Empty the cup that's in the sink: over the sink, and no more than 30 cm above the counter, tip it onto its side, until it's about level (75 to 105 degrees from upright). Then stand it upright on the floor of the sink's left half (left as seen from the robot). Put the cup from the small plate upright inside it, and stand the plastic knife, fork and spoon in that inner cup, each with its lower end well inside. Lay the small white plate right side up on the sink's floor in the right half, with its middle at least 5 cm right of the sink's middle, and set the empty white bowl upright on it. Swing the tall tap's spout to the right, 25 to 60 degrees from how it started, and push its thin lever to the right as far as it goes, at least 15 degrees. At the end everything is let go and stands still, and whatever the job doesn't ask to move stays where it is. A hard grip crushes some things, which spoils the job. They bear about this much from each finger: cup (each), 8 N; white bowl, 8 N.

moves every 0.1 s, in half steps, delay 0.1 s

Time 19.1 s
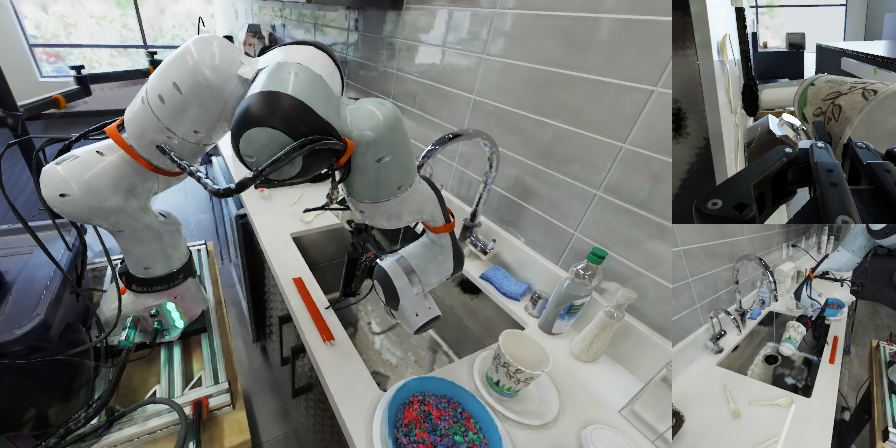C534 R515627441457495590506400498010e488526359

R477530500451498467500
R476532498449498469500
R476534496449498469500
R476534493448498470500
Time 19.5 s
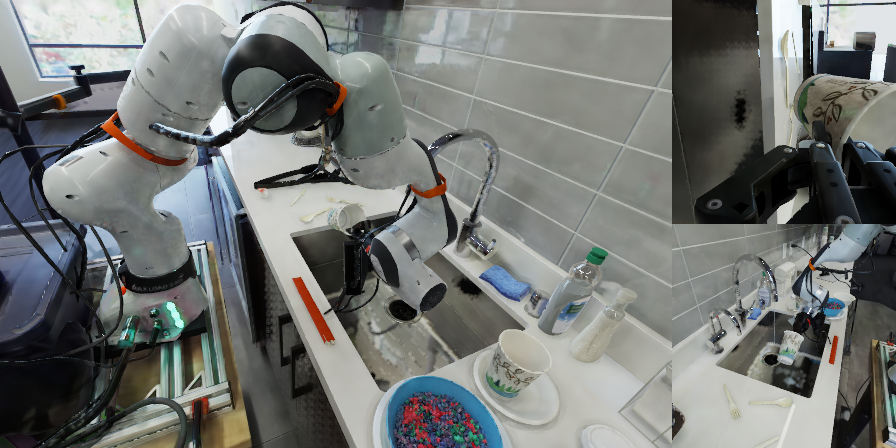C534 R515634441458524588492403523010e484516366

R477534491449500471500
R477532489448500473500
R477532489448500473500
R479532487448500473500
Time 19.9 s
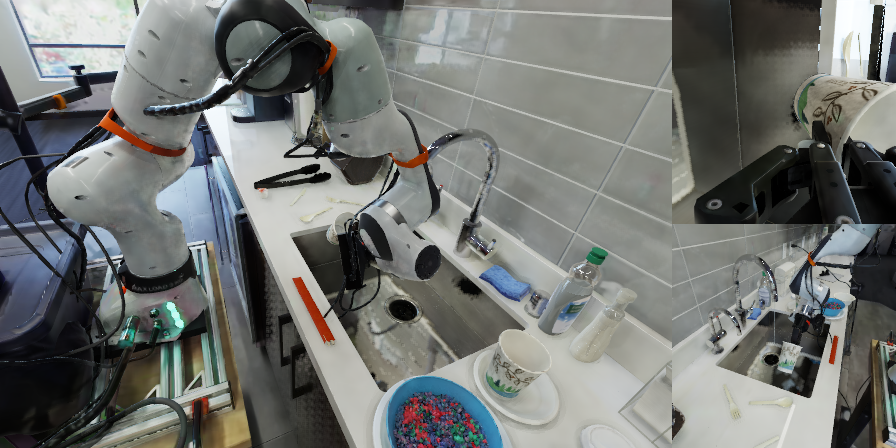C534 R515643441463550578479414546010e478508374

R479532487448500473500
R480532486446500474500
R482538484448500476500
R482544482448500476500
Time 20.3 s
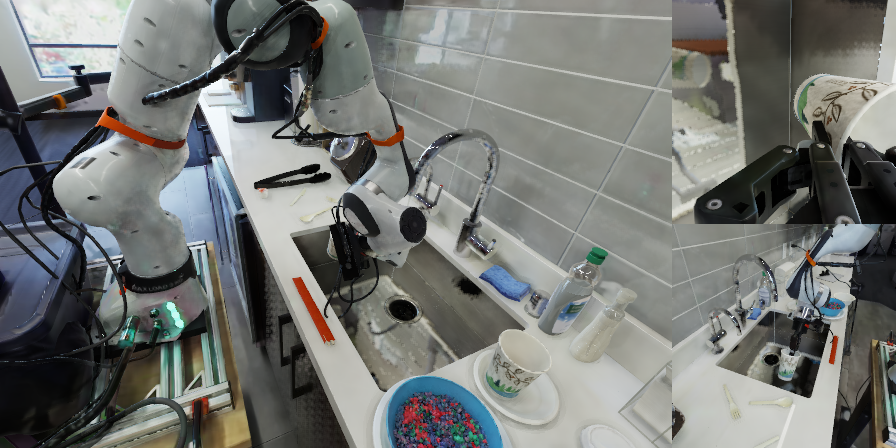C534 R514651441471573562470432566010e474503383

R483556480448498476500
R486562477451498476500
R486548480462498481500
R489548480470500484500
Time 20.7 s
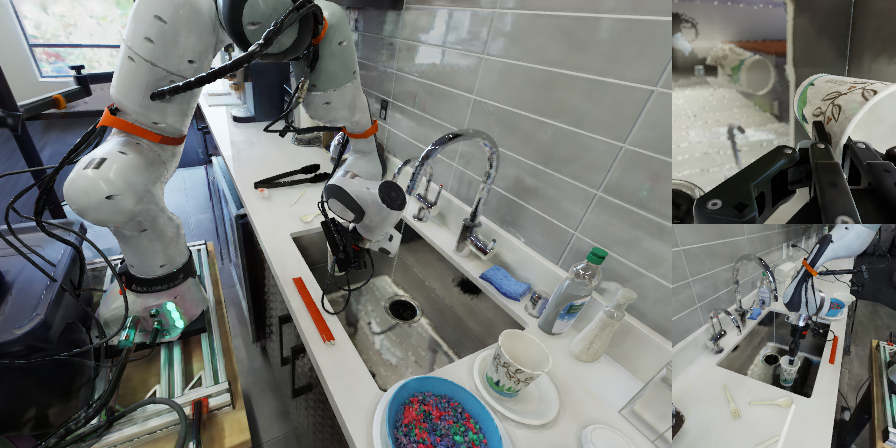C534 R514660440480589541463454581010e472503392

R492546480475500489500
R494544477477500489500
R494532480483500491500
R496526487489500494500
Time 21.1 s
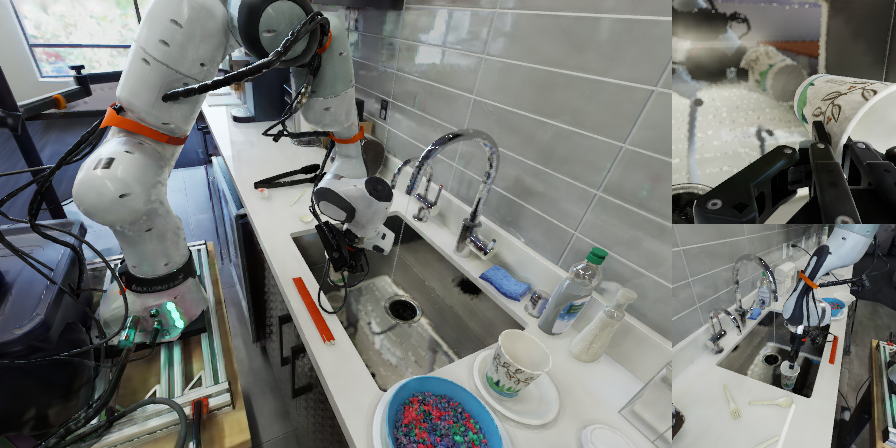C534 R513666439486594530461467586010e474506398

R496522490493498496500
R499520490493498496500
R500514492494500497500
R501516493
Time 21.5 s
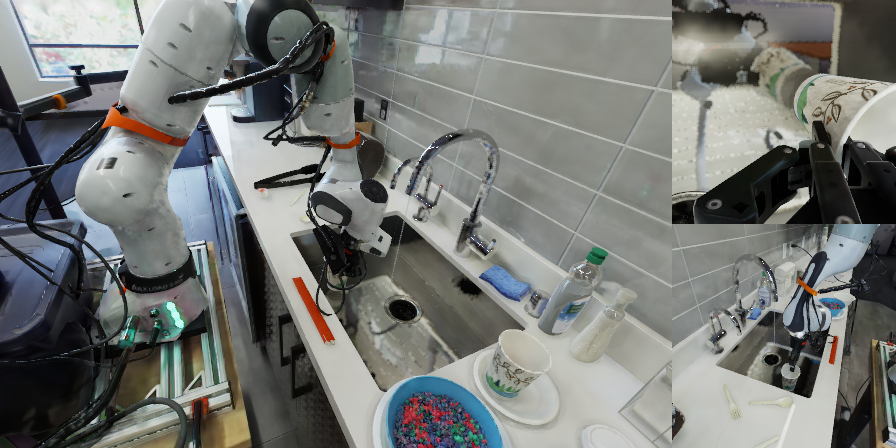C534 R513670438487595527460470587010e475508400

R501516496
R501518496
R500516497
R500510497
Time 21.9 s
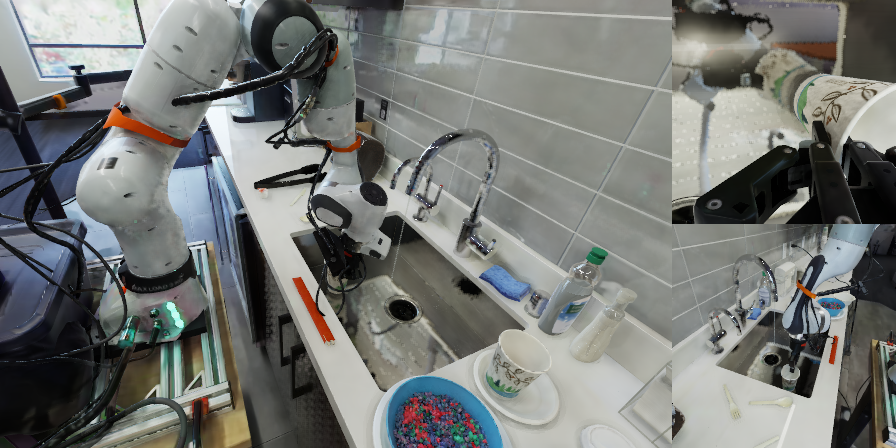C534 R513672438487596526461471587010e476510400

R500504497
hold
hold
R499498496
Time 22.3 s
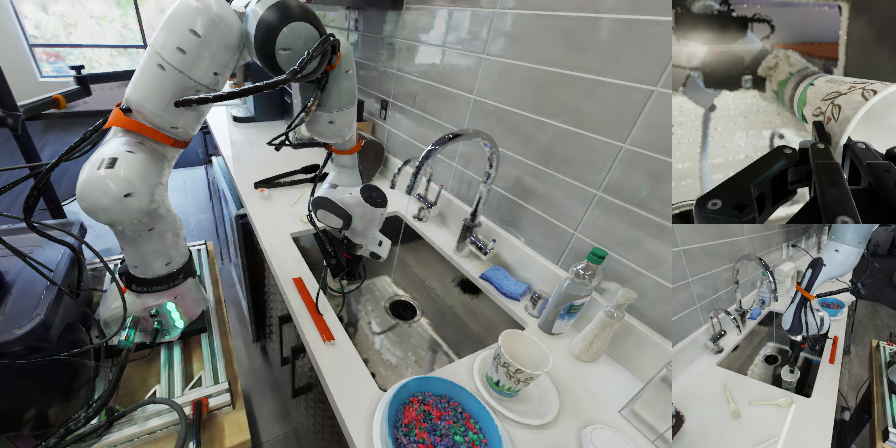C534 R513674438487596526461471587010e477511401

R497498497
R494498497
R493498499
R493498499
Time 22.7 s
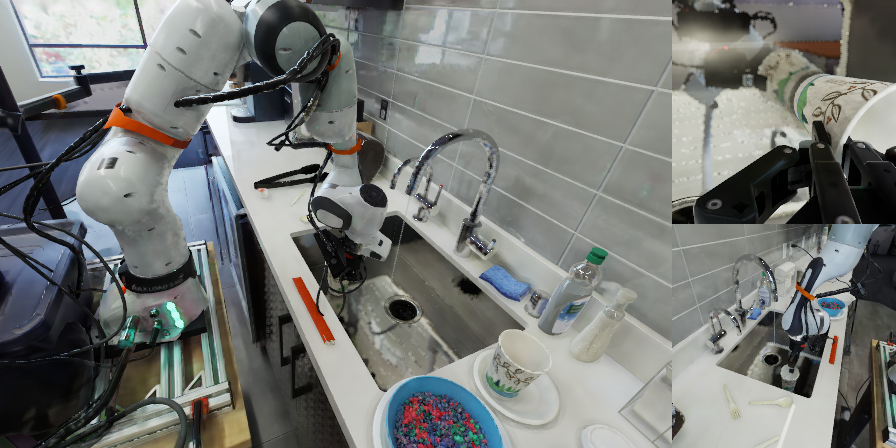C534 R514674437488596525461472587010e477511401

R493498499
R493498499
R496496499
R499496499
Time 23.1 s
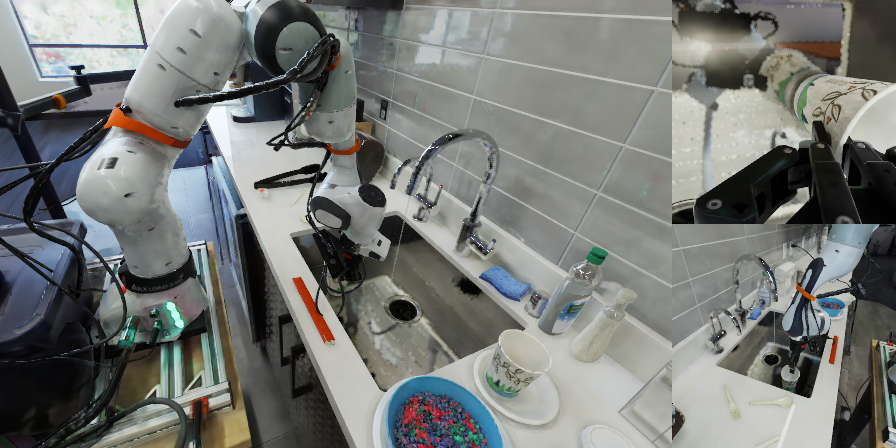C534 R513674437488596525460472587010e477511401

R500496500
R501496499
R501496499
R501496499
R501496499
R501496499
R501496499
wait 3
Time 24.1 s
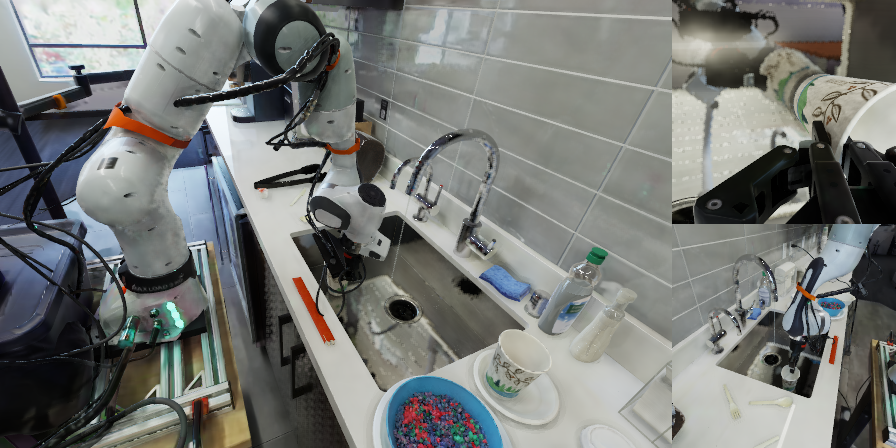C534 R513673437488596525460472587010e477510401

hold
hold
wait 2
R499500501500500500519
R499500501500500500519
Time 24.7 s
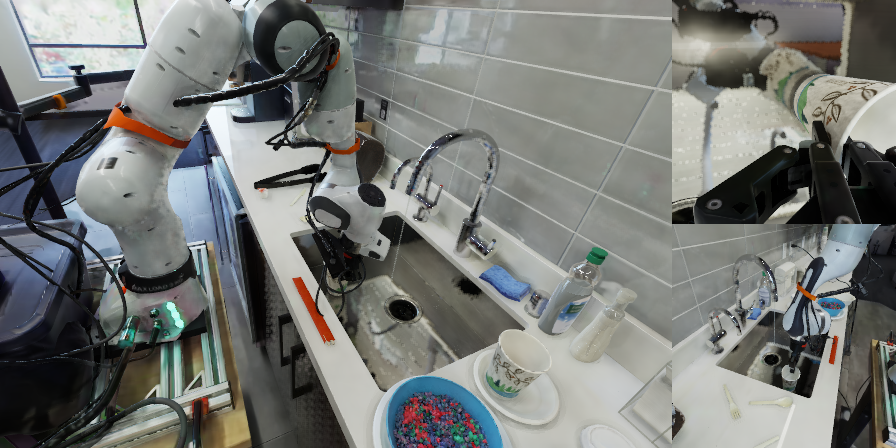C534 R513673437488596525460472587010e477510400

R499500501500500500516
R497502500500500500507
R497504497
R499506499
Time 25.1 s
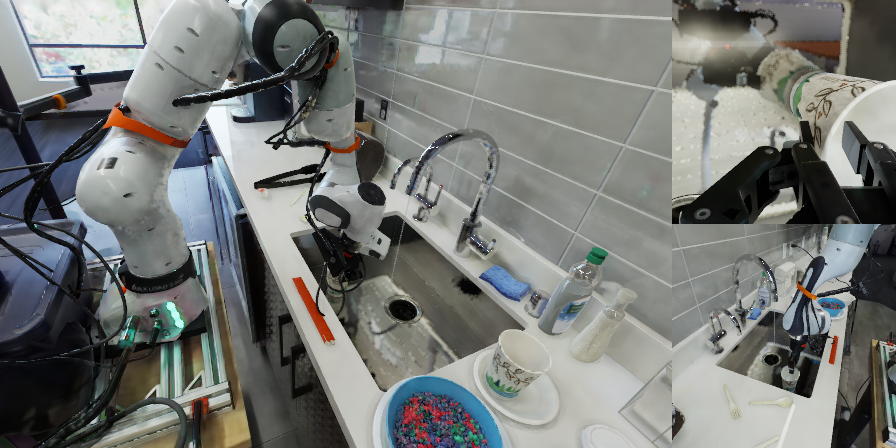C534 R513673437488596525459472587029e477510400

R499504499
R500504500
R501504501
R501504501
R501504501
R506476494
R509450486
R514414472
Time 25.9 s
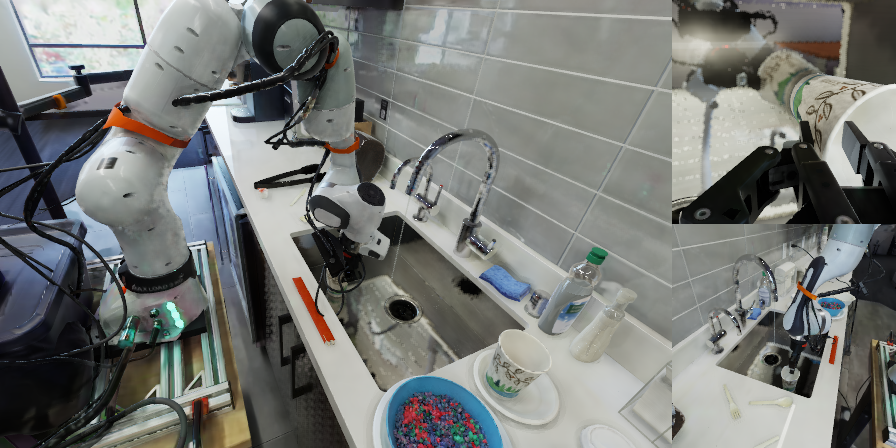C534 R513672437488596525459472587029e476509400

R517386458
R523380427500506503500
R527384403500514503500
R525406394499518504500
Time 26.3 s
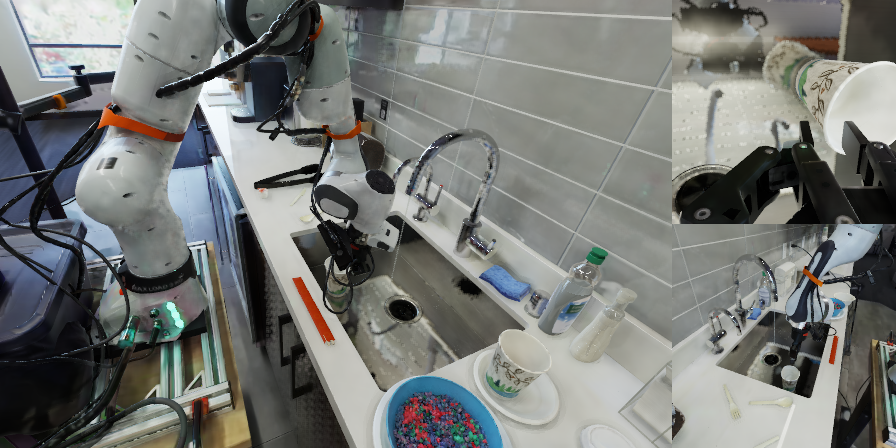C534 R518660431489596527459471587029e469501396

R522426394499518504500
R520442404499516504500
R512460435499512504500
R513462439499512504500
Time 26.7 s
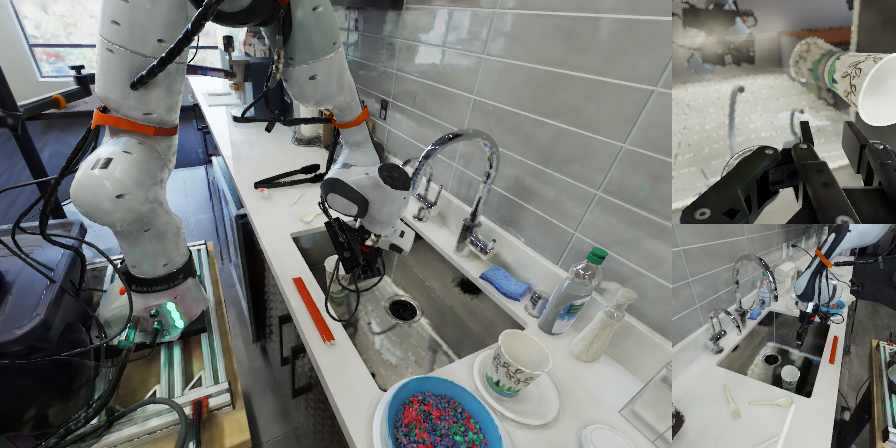C534 R523650416491596528466471589029e462494390

R516462436497512503500
R522456425497514503500
R517462441499512504500
R522458436499512504500
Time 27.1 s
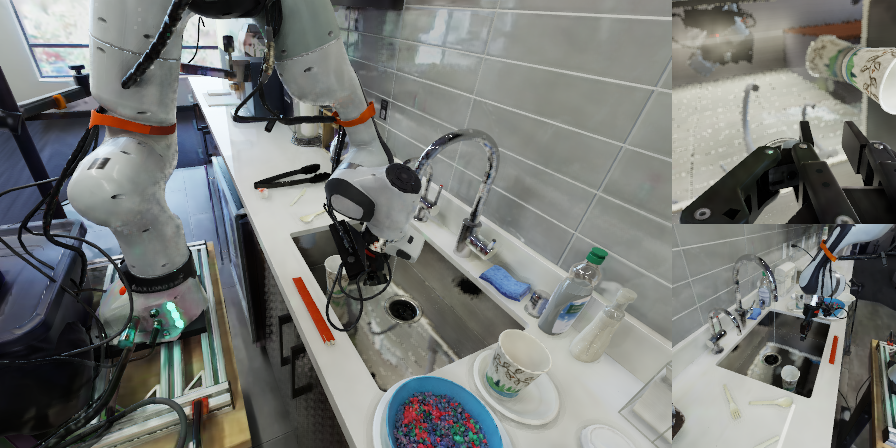C534 R526646407493596528470471591029e460492386

R526456435499512504500
R533452425499514504500
R530460442499512504500
R534458441500514503500
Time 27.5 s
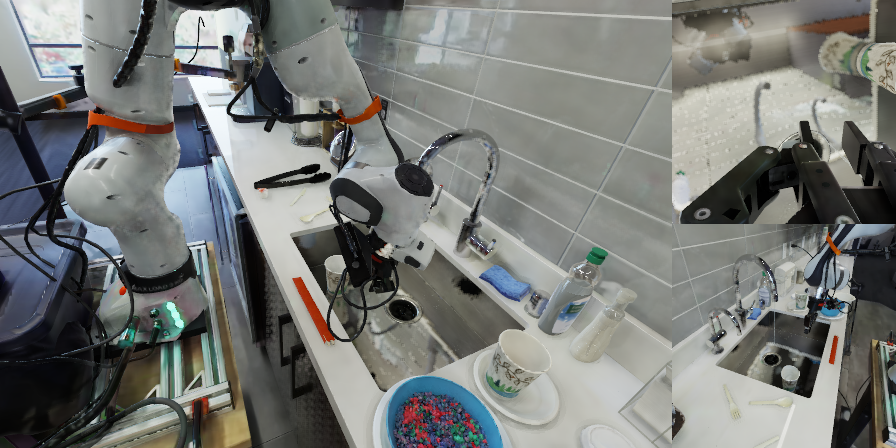C534 R528642398493596529473470592029e457491383

R540458438499514504500
R546454429499516504500
R537462444499512504500
R541460439499514504500
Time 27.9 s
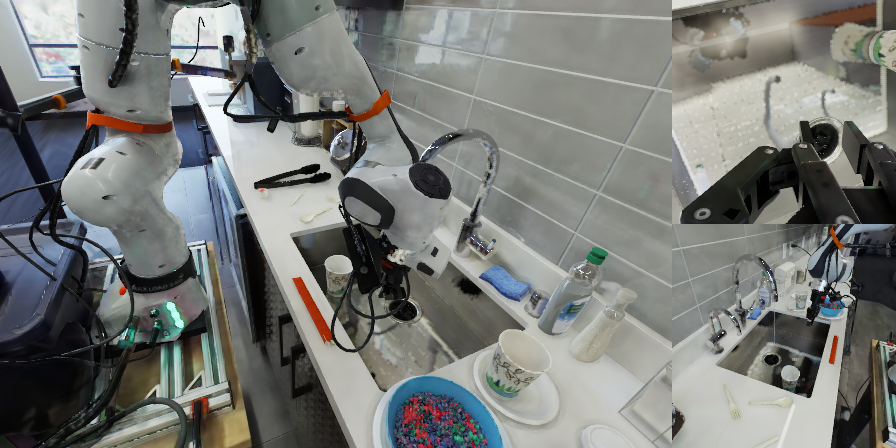C534 R533637388495595530479470593029e456490380

R543460438499514504500
R551456430499516504500
R541464442499512504500
R546464441499512504500
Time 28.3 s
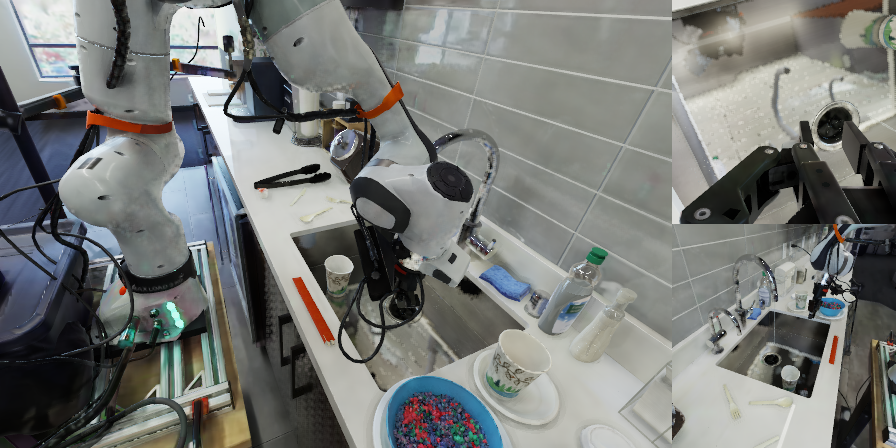C534 R538632379497595531484469594029e456490378

R548464438497512506500
R558462431497514506500
R548472444497512506500
R553476439497514506500
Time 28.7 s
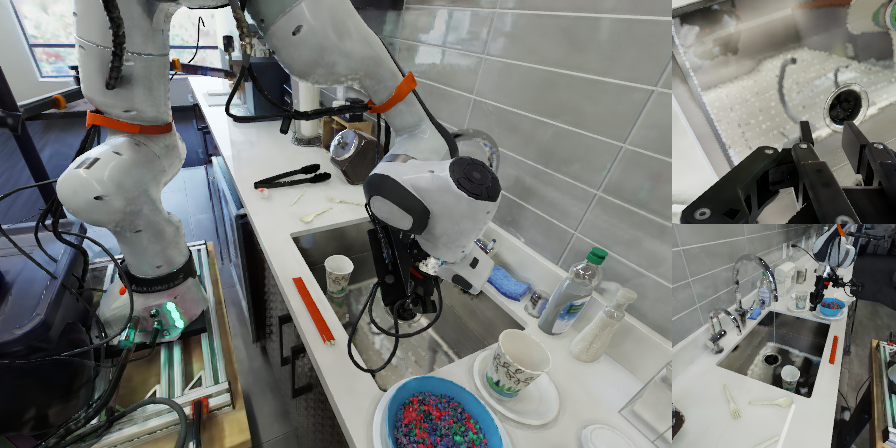C534 R543627372499595532487469594029e455490376

R558478437497514508500
R565474430497514508500
R555482442496512507500
R560482441496512507500
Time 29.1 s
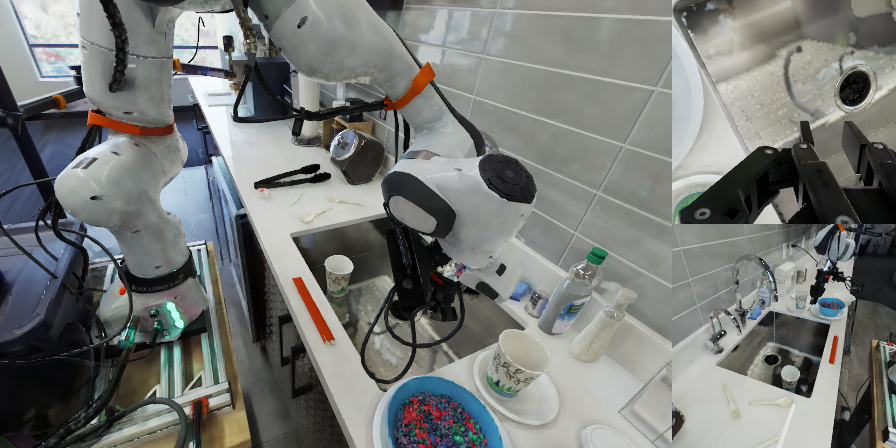C534 R549622364501595532492468594029e457491374

R564480439496512507500
R572476434497514508500
R560482444497512508500
R562482441497512508500
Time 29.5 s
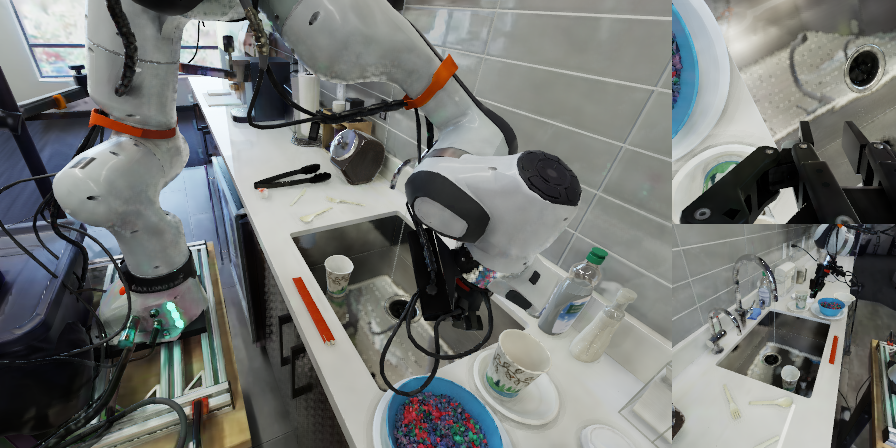C534 R558617355503594533497467594029e461494372

R565482438496512507500
R574478432496514507500
R561484445496512507500
R564484445497512508500
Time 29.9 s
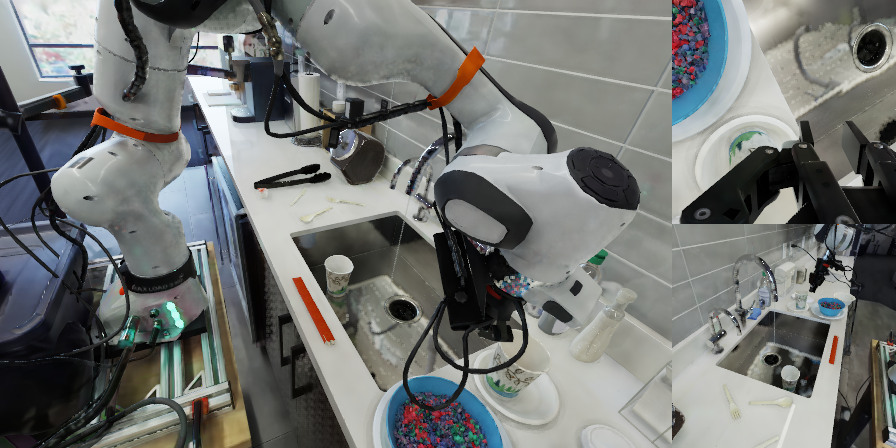C534 R566612348504594533502467594029e465497369

R567482442497512508500
R577478435497514508500
R562486447496512507500
R567490445496512507500
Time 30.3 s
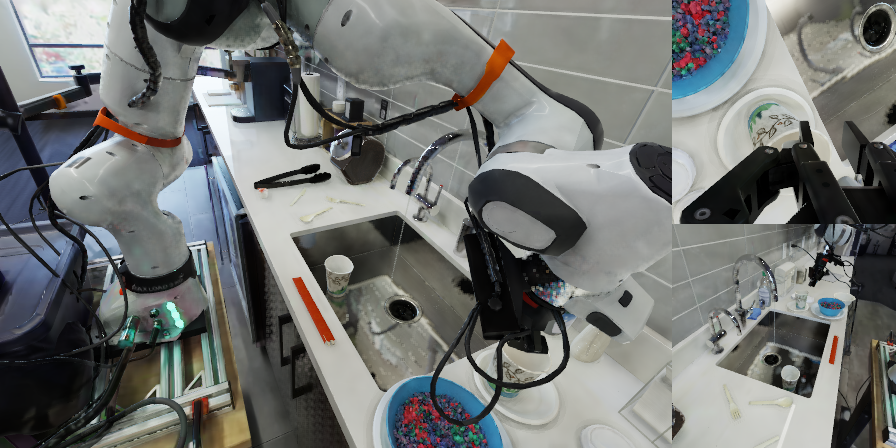C534 R573608340505594534506466594029e470501366

R571496447497514508500
R574496447497514508500
R568498452497512508500
R557518469499510507500
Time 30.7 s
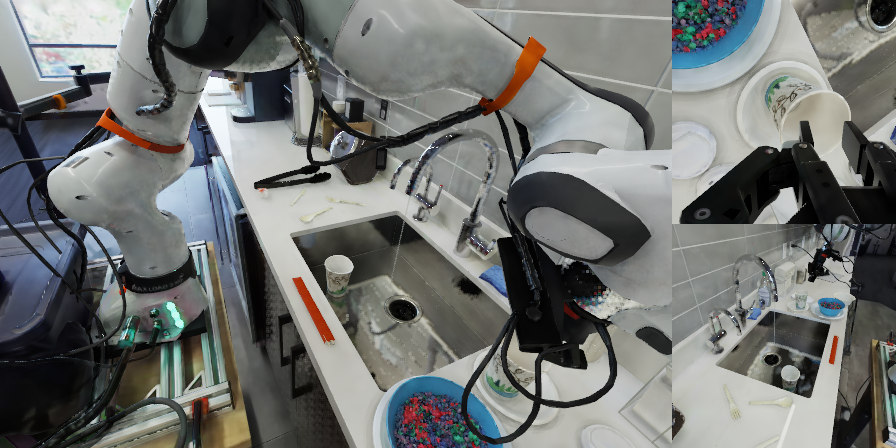C534 R581605333506594533511466594029e475506363

R545534486499508507500
R535542499497508506500
R530542507500506506500
R527534507499506504500
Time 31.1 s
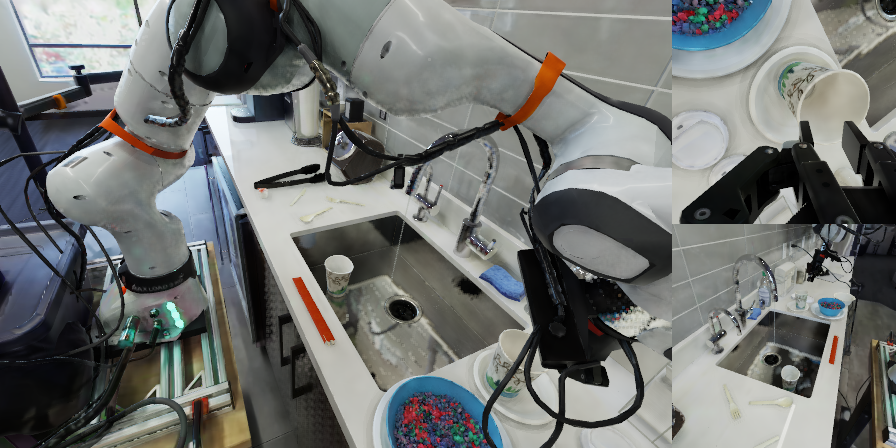C534 R585608330506594532513467594029e479512361

R528528509500506503500
R528526511499508501500
R528526511499508501500
R528526511499508501500
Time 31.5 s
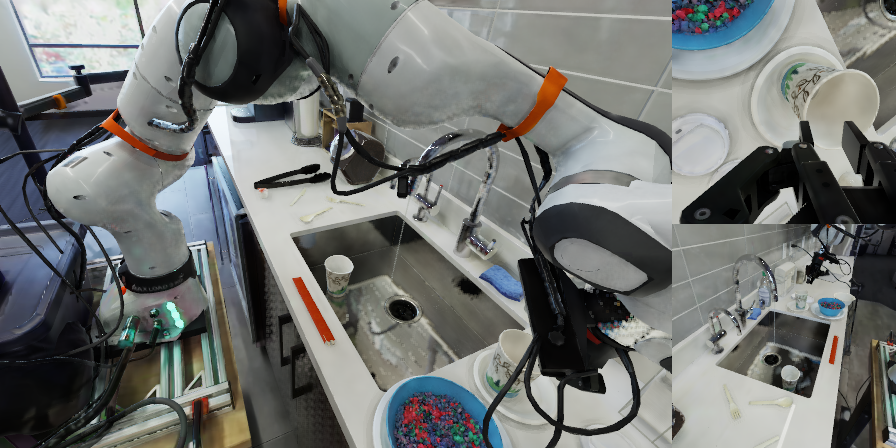C534 R586611330505594533513467593029e481514360

R528522509499506501500
R527518507499506501500
R525514509499506501500
R524512507499506501500
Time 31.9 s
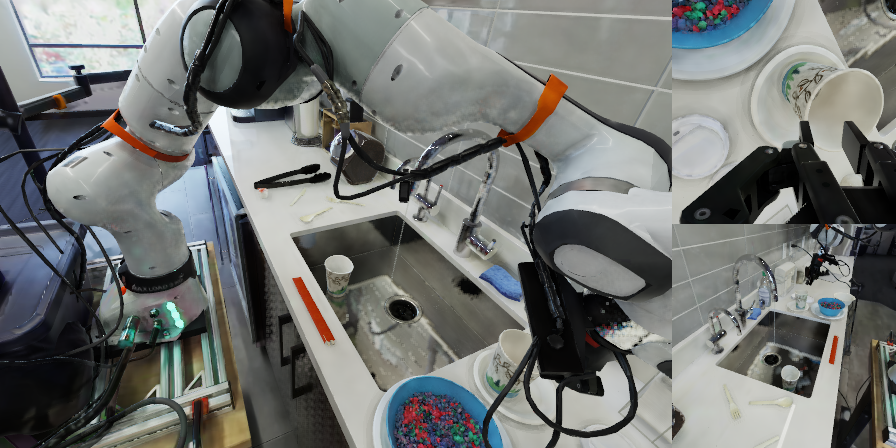C534 R586613330504594533514467593029e482515360

R523510509499506501500
R520510509499508501500
R517510509
R513508504
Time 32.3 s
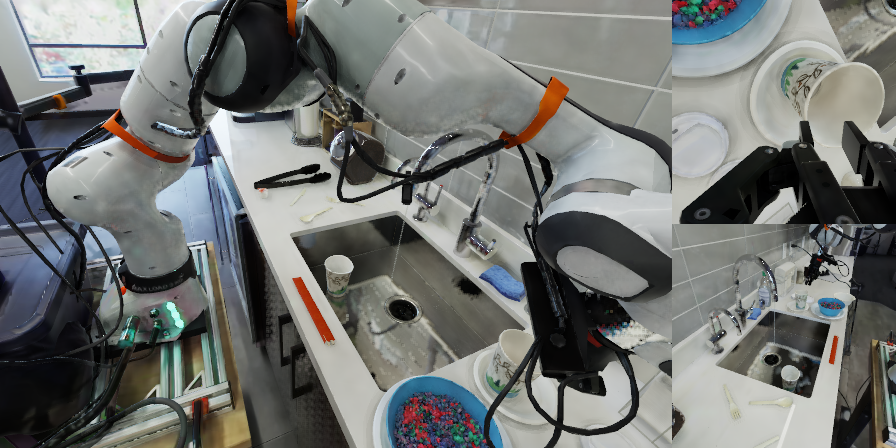C534 R588613330505594532515467593029e482516360

R508504500
R504500496
R500498494
R497498494
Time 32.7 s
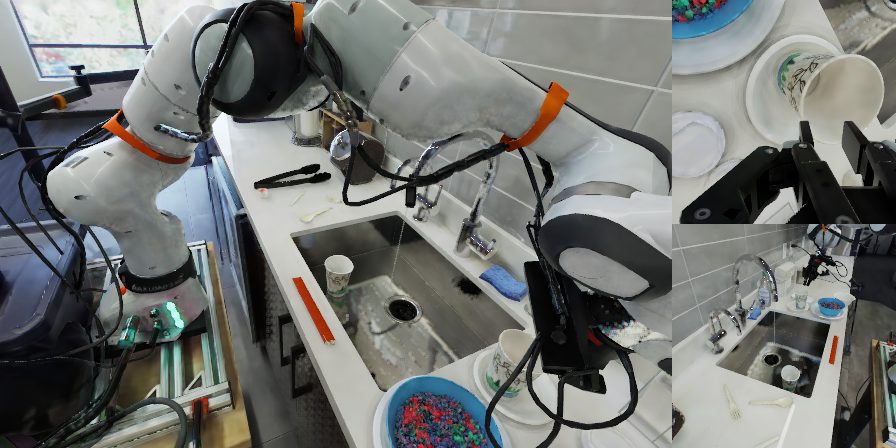C534 R590614331505595532517468593029e483518360

R496498496
R496498499
R497500503
R497500503
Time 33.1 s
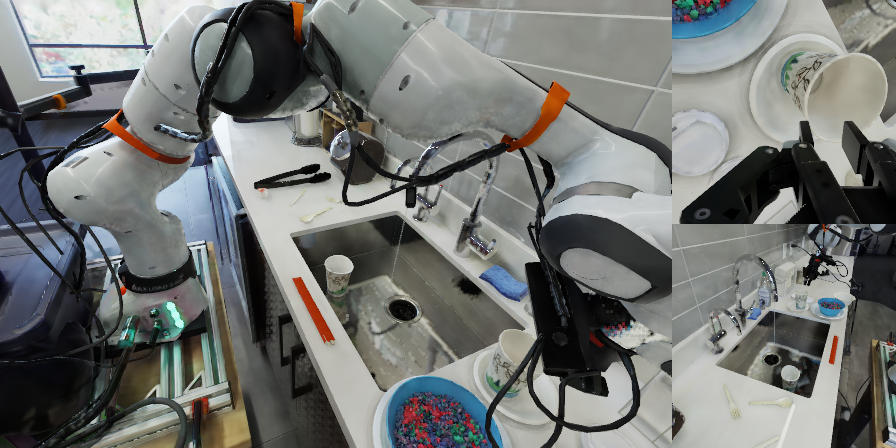C534 R589614331505595532517468593029e483518360

R497500503
R496500501
hold
R496500501
hold
R496500501
R496500501
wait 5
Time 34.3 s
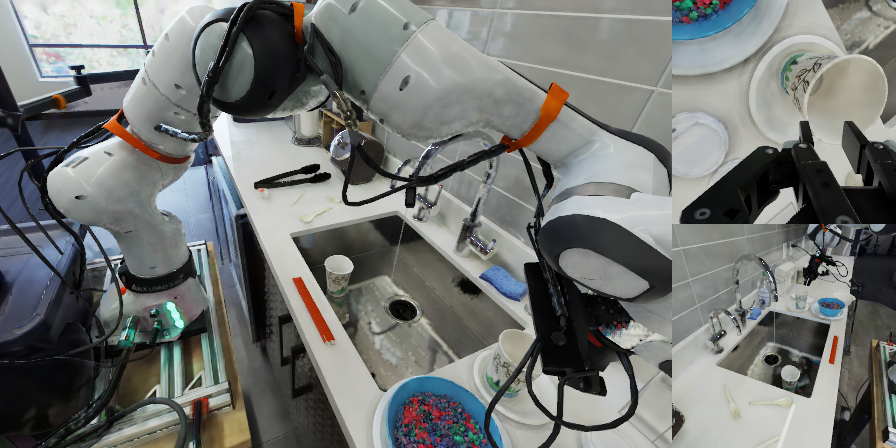C534 R589615331505595532517468593029e484518361

R499496501
R492514500
R483532500
R483548503
R486552508
R491546511
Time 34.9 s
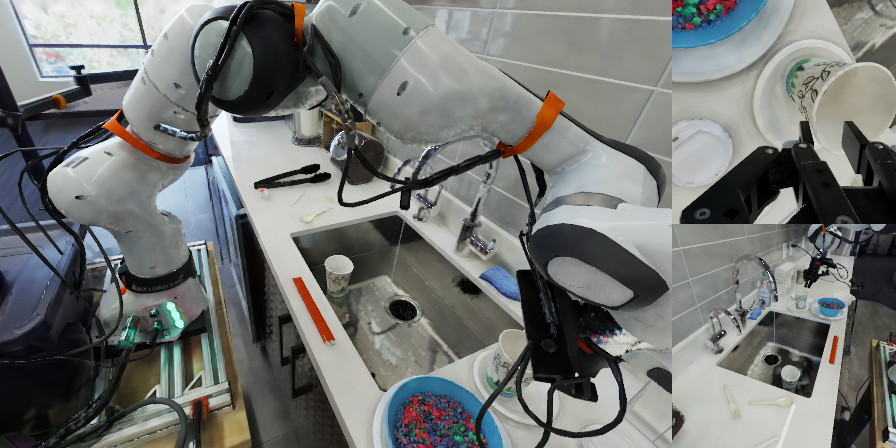C534 R587619331505595531518468593029e483517361

R499532510
R504526510
R507524507
R508524509
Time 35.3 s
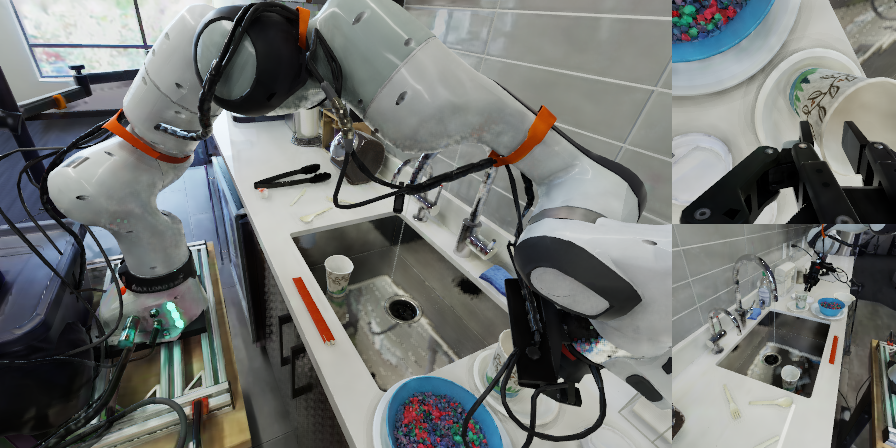C534 R586623332504595531518468593029e484517362

R508526509
R511528509
R511530509
R513528507
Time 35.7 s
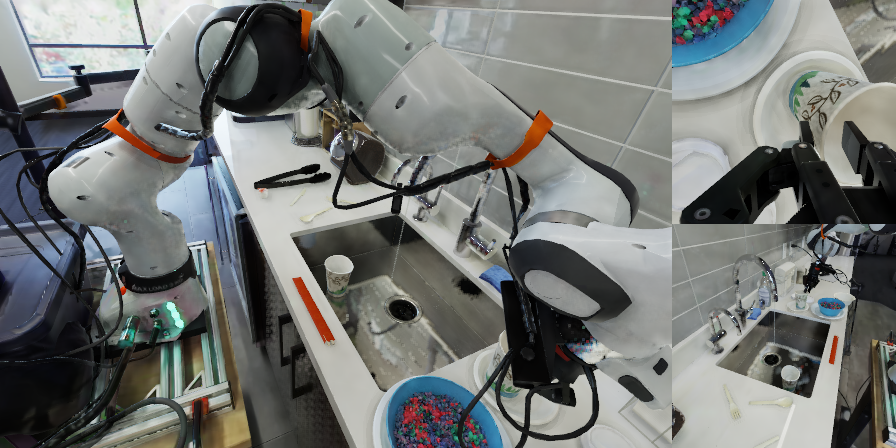C534 R586625333505595531518468593029e484517362

R513522504
R511516503
R513512501
R513512501
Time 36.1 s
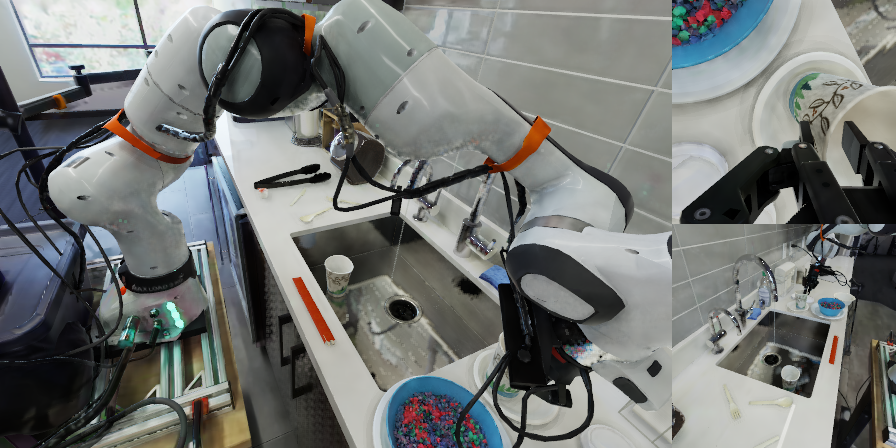C534 R586627333504595531518469593029e484518362

R513512501
R511510500
R510508499
R510502496
R509500494
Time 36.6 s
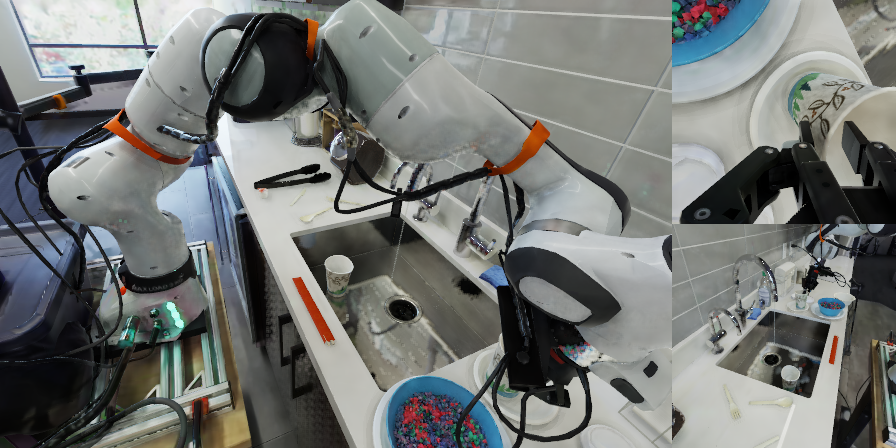C534 R586629334505595531517468593029e485519362

R506498494
R503498497
hold
R497498503
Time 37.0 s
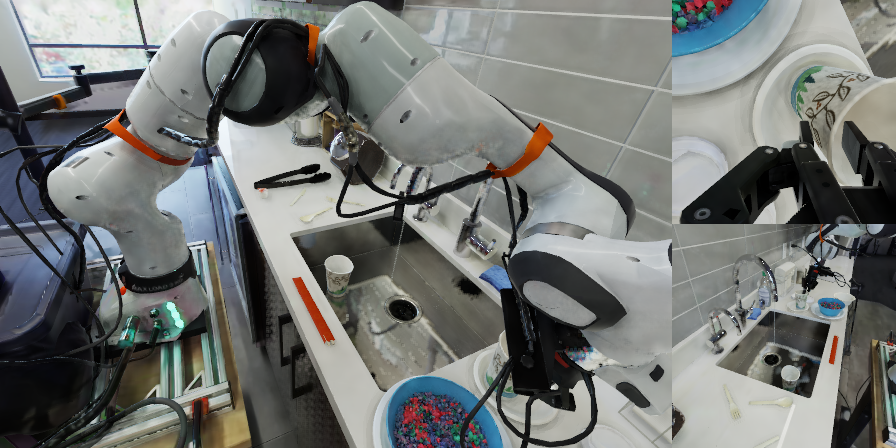C534 R587629333506595531517468593029e485520361

R496498504
R494498503
R494498503
R496498501
R496498501
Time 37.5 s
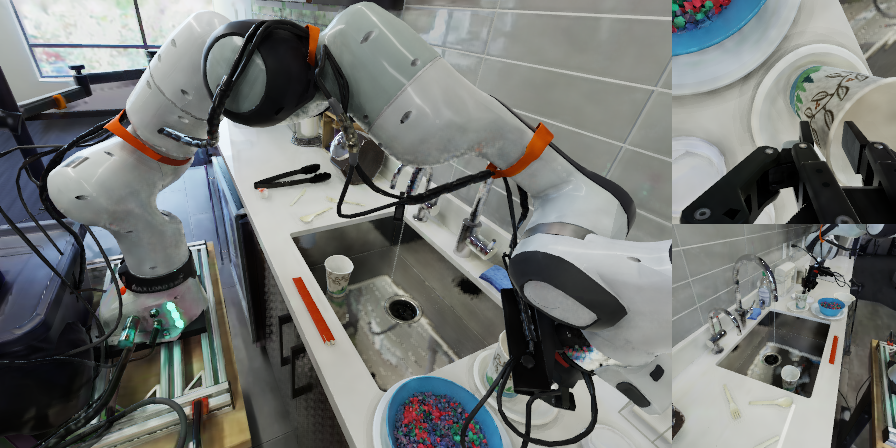C534 R587629333505595532517468593029e485520361

hold
hold
hold
R499498499500500500479
R499498499500500500479
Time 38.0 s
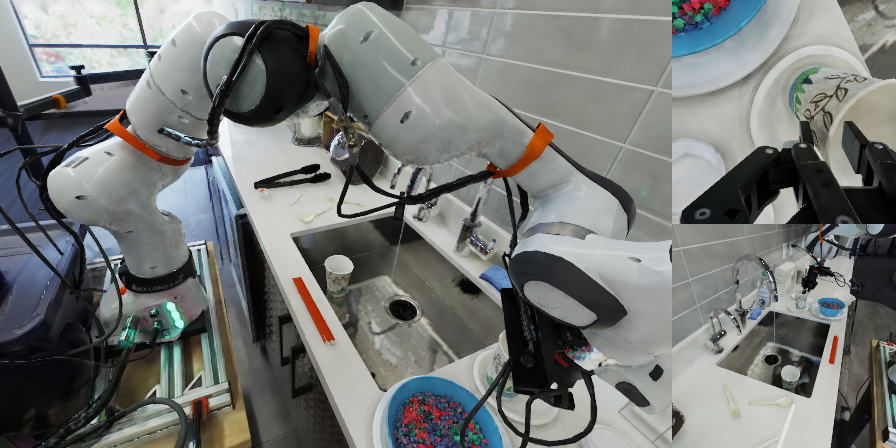C534 R587629334505595532517468593029e485520361

R499498499500500500483
R499498499500500500492
hold
hold
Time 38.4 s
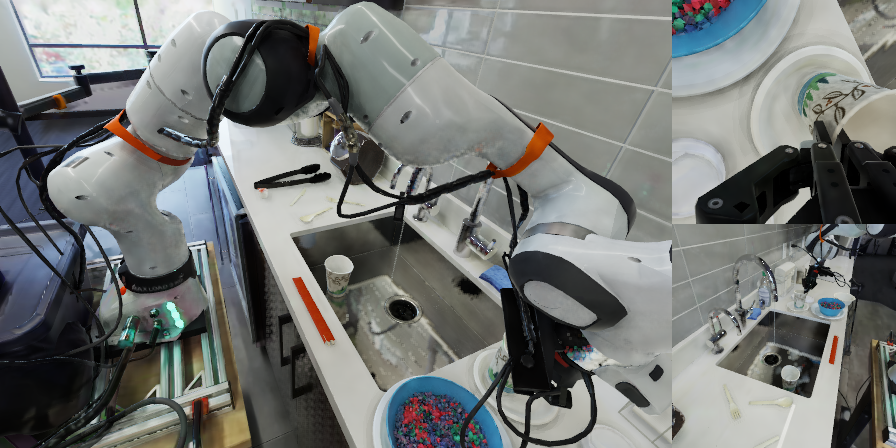C534 R587629334505595532517468593008e485520361

hold
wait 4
R499498501506498497500
R499498501511498497500
R500498506521500496500
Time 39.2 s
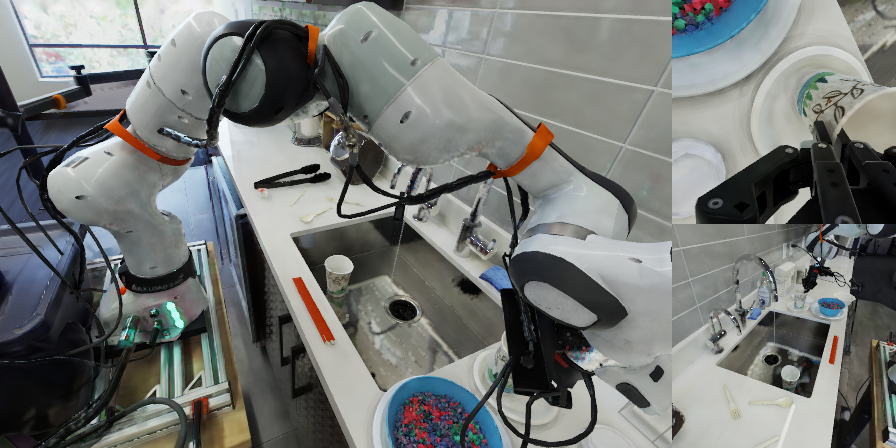C534 R587629334505594533516467593008e485520361

R503498506528500494500
R507500507533500493500
R510504507531500492500
R514506509527500493500
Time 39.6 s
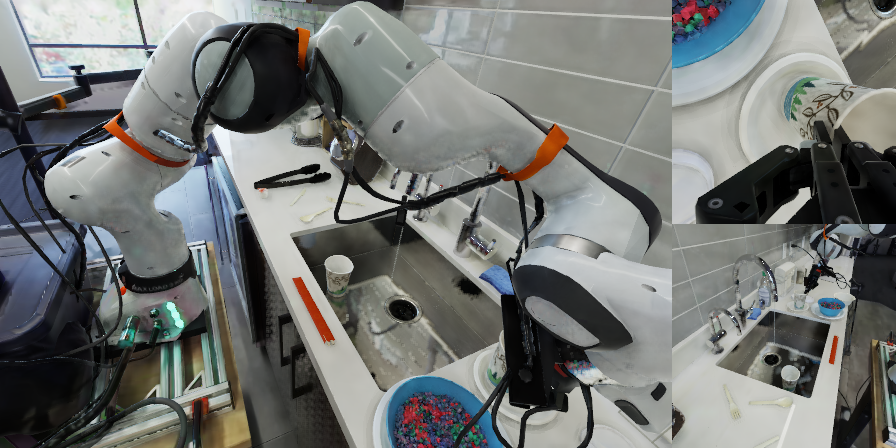C534 R585626334507589545516455588008e484521357

R517504511525500494500
R518494516520500494500
R520484517516500496500
R517474511510500496500
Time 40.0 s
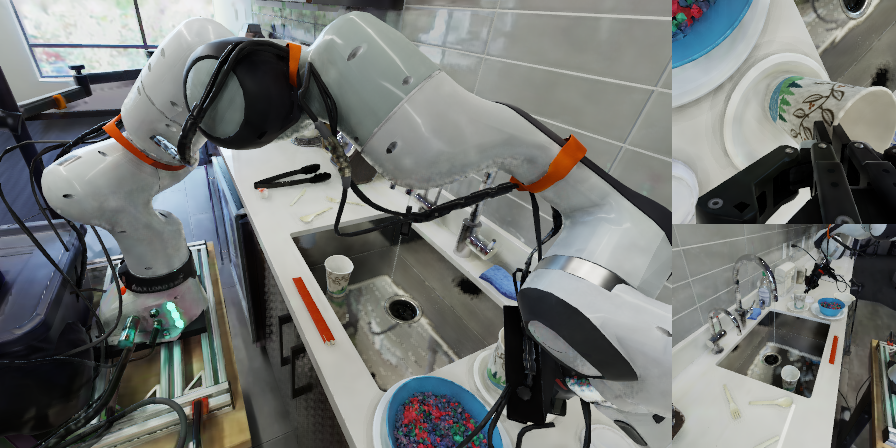C534 R586625336509583555514444582008e484523353

R514468509506500497500
R511464506
R507460504
R504470504
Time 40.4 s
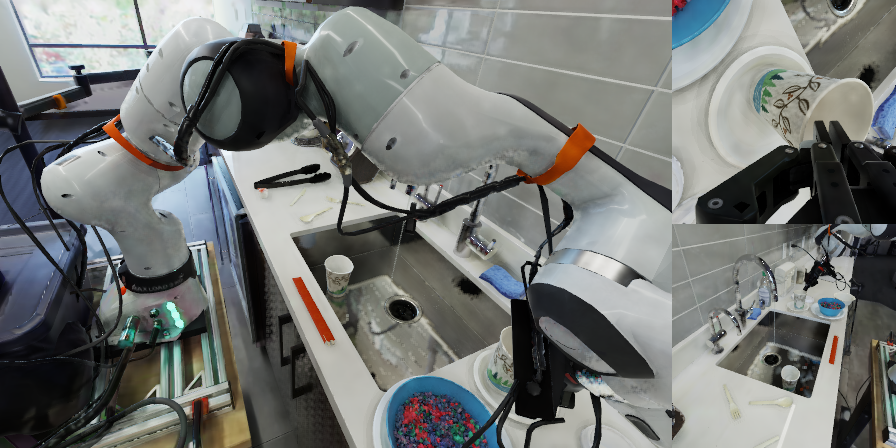C534 R587620336509581557512442581008e484522352

R503482503
R500494503501506504500
R500502503501506504500
R500504503501506504500
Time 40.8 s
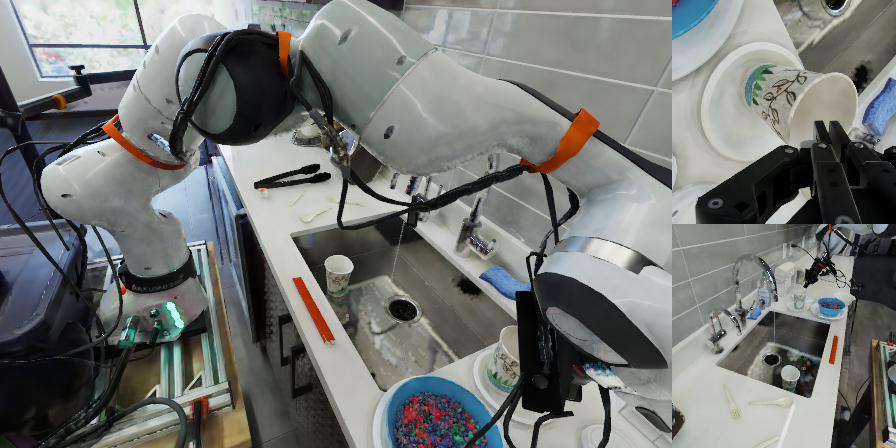C534 R588616336510581558511442580008e483521352

R500506503501506504500
R500506503501504504500
R500506503
R501506501
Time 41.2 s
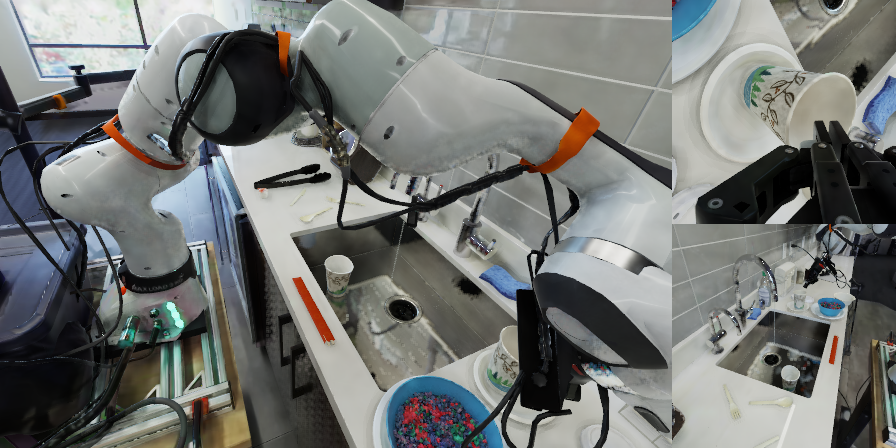C534 R588616337510581558513441580008e483521352

R500506500
R500506497
R500506497
R500504497
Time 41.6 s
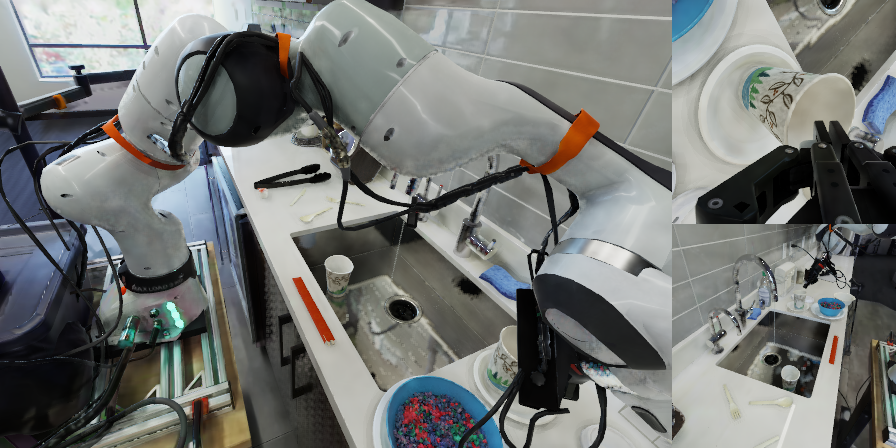C534 R588617337510581558514441579008e483521352

hold
hold
hold
hold
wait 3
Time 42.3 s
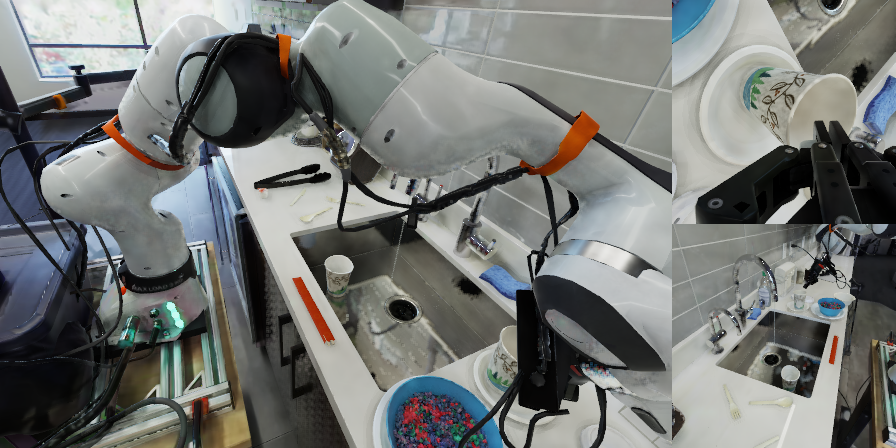C534 R588617337509581558514441579008e483522352

hold
hold
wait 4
R500502497492500500521
R500506494484500501521
